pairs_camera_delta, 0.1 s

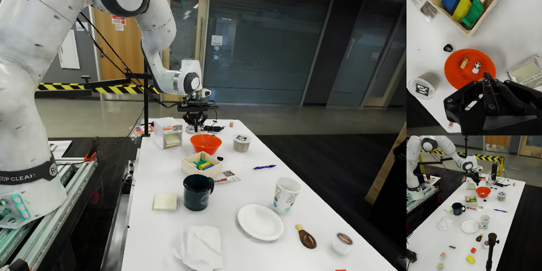R -37 -31 1026, 6 86 51, -99 0 12, 0. Camera 531, 9 -91 -40

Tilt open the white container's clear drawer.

position x=-30 y=-13 z=-12 rotation rx=+0.3 ry=-10.5 rz=-9.6 grip=+1
